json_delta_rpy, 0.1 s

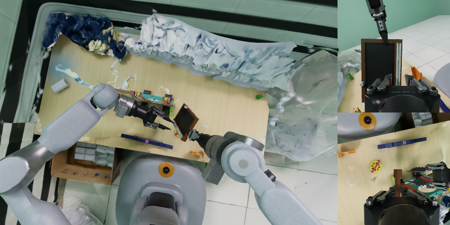R 452 -62 304, 15 35 -93, 26 89 37, 12. L 464 12 236, -25 -89 -38, -89 36 -28, 32. Camera 473 15 987, 6 2 -100, 15 -99 -1

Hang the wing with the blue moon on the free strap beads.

{"right": {"grip": 0.00}, "left": {"position": {"x": 0.2, "y": 2.0, "z": 1.0}, "rotation": {"roll": 0.1, "pitch": 0.0, "yaw": -0.1}}}
